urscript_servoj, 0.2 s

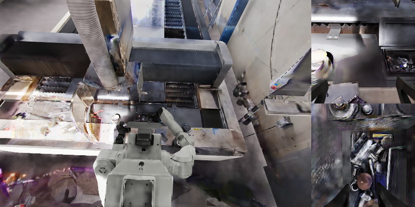R joints -31 -22 47 70 24 -27 73, 580 -46 41, -9 37 -92, 100 0 -10, 36. L joints -32 3 3 -127 5 27 1, 442 243 216, 93 -2 -36, -1 -100 2, 89. Camera -158 -48 1492, 56 -1 -83, 3 -100 3
servoj([-0.5401, -0.3853, 0.8171, 1.2269, 0.4131, -0.4647, 1.2776]) # right
rq_move(152) # right
servoj([-0.5511, 0.0572, 0.0494, -2.2142, 0.0879, 0.4652, 0.0134]) # left
rq_move(3) # left

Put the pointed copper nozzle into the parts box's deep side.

servoj([-0.5392, -0.3837, 0.8180, 1.2270, 0.4144, -0.4665, 1.2764]) # right
rq_move(142) # right
